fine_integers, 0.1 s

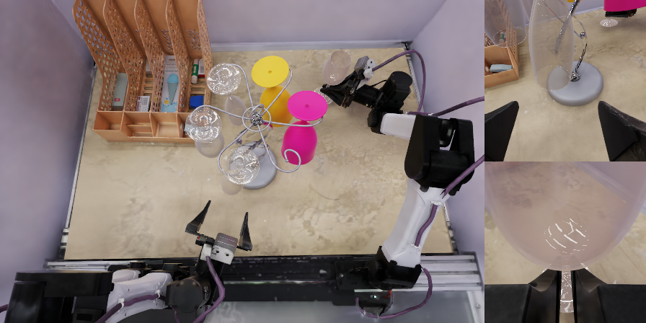R 550 -232 65, 51 86 -7, 86 -51 -1, 9. L 159 75 152, 95 -31 2, -31 -94 -11, 88. Camera 74 32 801, 31 1 -95, -2 -100 -1
55044,-23222,6526,-16622,-9311,-15348,880,15857,7514,15237,20517,-4481,21355,8837

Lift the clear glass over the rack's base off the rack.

54953,-23201,5758,-16613,-9322,-15285,0,17307,7192,15139,20874,-4183,21757,8858
